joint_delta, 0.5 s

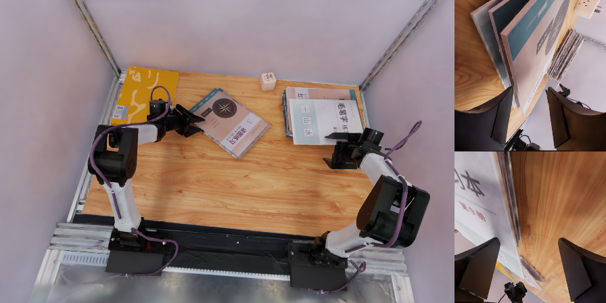R joints -19 98 55 -15 -14 72, 390 -366 67, 56 5 -83, -83 -4 -56, 81. L joints -3 120 64 15 38 -69, 462 152 54, 55 -64 -53, 45 -31 84, 43. Camera -42 17 921, 41 1 -91, 7 -100 2

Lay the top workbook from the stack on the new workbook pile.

R496439478526484504492 L538398363580546497501
